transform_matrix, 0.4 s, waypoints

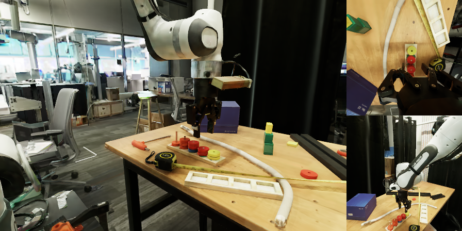R 533 114 82, -1 1 -100, -100 -5 1, 58. Camera 78 -301 271, 61 76 -21, 78 -63 -2
matrix: 0.053 -0.999 -0.012 0.533 -0.999 -0.053 0.011 0.114 -0.012 0.011 -1.000 0.082; gripper: 0.058

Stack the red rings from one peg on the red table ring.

matrix: 0.068 -0.998 -0.004 0.536 -0.998 -0.068 -0.001 0.115 0.000 0.004 -1.000 0.072
